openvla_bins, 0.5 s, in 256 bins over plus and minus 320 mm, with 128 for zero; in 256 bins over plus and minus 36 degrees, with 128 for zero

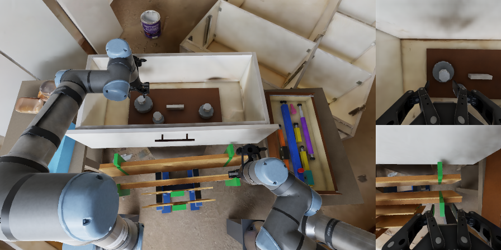R 222 208 822, -3 27 96, 100 -7 5, 52. L -241 -138 911, -5 36 93, 100 -3 6, 66. Camera 1476, 2 -37 -93

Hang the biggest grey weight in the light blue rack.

128 128 128 128 128 128 151 128 128 128 128 128 128 192
